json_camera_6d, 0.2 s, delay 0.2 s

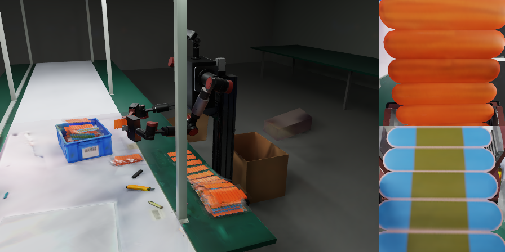R -377 -32 2115, -12 36 -92, 0 93 37, 63. L -402 -17 2074, -62 -28 74, 0 -94 -35, 70. Base. Head 0 48. Camera 925, 0 -94 -34
{"right": {"position": [-0.377, -0.032, 2.115], "rotation": [-0.993, -0.043, 0.109, 0.000, 0.930, 0.367], "gripper": 0.063}, "left": {"position": [-0.402, -0.017, 2.074], "rotation": [-0.786, 0.214, -0.580, 0.004, -0.937, -0.350], "gripper": 0.070}, "base": [0.000, 0.000, 0.000], "head": [0.000, 0.837]}

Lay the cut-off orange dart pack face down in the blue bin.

{"right": {"position": [-0.419, -0.044, 2.127], "rotation": [-0.978, -0.203, 0.055, -0.138, 0.816, 0.562], "gripper": 0.022}, "left": {"position": [-0.374, -0.006, 2.041], "rotation": [-0.787, 0.210, -0.580, 0.007, -0.938, -0.348], "gripper": 0.070}, "base": [0.000, 0.000, 0.000], "head": [0.000, 0.834]}
